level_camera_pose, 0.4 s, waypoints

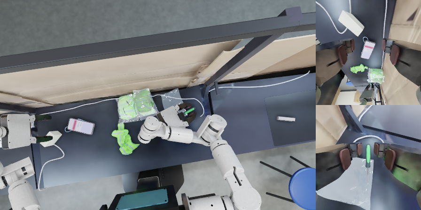R 216 1412 75, 63 70 34, 45 2 -89, 48. L -612 1262 -34, 21 98 3, -5 -2 100, 102. Camera 1446, 0 100 8, 100 0 0
R554853269563570534545502411048 L347816242521598503495498600102

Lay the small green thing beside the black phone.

R554855268563570534545502411048 L347816242521598503495498600101
